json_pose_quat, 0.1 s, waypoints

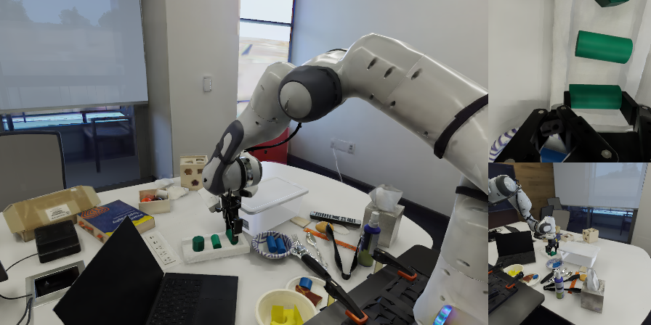R 657 38 51, -2 -1 -100, 96 -27 -2, 59. Camera -87 588 664, 73 -59 -34, -61 -79 3
{"arm": {"position": [0.657, 0.038, 0.051], "rotation": [0.003, -0.797, -0.604, 0.011], "gripper": 0.059}}

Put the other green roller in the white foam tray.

{"arm": {"position": [0.661, 0.036, 0.039], "rotation": [0.004, -0.800, -0.600, 0.004], "gripper": 0.019}}
